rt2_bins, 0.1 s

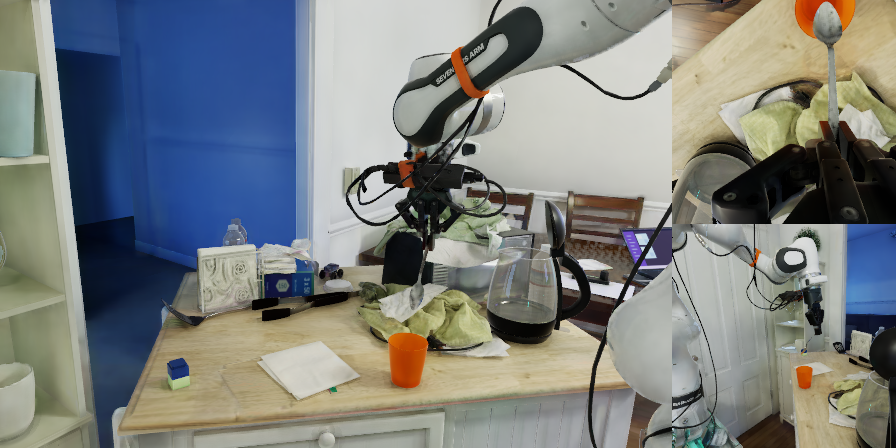R 432 -267 264, 2 -16 -99, 98 18 -1, 9. Camera 85 557 493, 56 -80 -22, -82 -57 2

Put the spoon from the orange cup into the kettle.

0 128 128 128 128 128 128 254
